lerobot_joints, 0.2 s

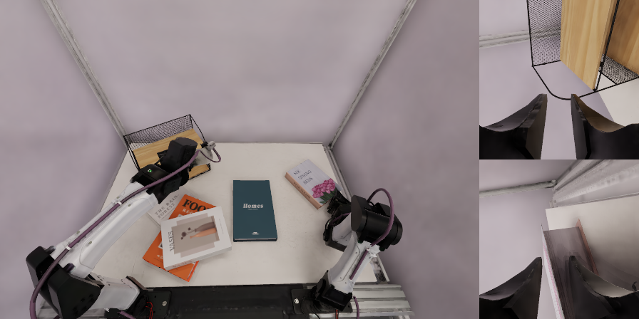R joints -23 116 23 78 13 94, 389 -479 42, 78 -58 -24, -19 15 -97, 28. L joints -32 85 84 -34 -42 56, 391 222 308, 86 24 -46, -39 -28 -88, 28. Camera -68 1 836, 64 -4 -77, -2 -100 3
{"right_j1.pos": -23.3, "right_j2.pos": 116.4, "right_j3.pos": 23.2, "right_j4.pos": 78.4, "right_j5.pos": 12.9, "right_j6.pos": 93.8, "right_grip.pos": 32, "left_j1.pos": -32.4, "left_j2.pos": 84.5, "left_j3.pos": 83.8, "left_j4.pos": -33.7, "left_j5.pos": -41.6, "left_j6.pos": 56.0, "left_grip.pos": 31}

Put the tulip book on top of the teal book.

{"right_j1.pos": -23.1, "right_j2.pos": 116.3, "right_j3.pos": 24.2, "right_j4.pos": 77.9, "right_j5.pos": 13.7, "right_j6.pos": 94.2, "right_grip.pos": 32, "left_j1.pos": -32.4, "left_j2.pos": 84.5, "left_j3.pos": 83.8, "left_j4.pos": -33.7, "left_j5.pos": -41.6, "left_j6.pos": 56.0, "left_grip.pos": 31}
